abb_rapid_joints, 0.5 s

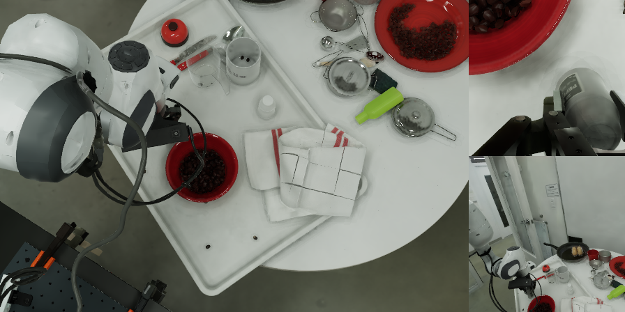R joints 11 46 0 -125 -3 170 -28, 498 94 67, -2 -1 -100, -67 75 1, 36. Camera 232 -273 1232, 25 15 -96, 52 -85 0
MoveAbsJ [10.5,46.5,-0.4,-124.6,-3.1,169.6,-28.0], vmax, fine, tool0;
g_MoveTo 36.1;

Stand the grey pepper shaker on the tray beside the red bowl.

MoveAbsJ [10.3,50.5,-0.2,-121.8,-3.2,172.0,-28.2], vmax, fine, tool0;
g_MoveTo 0.0;
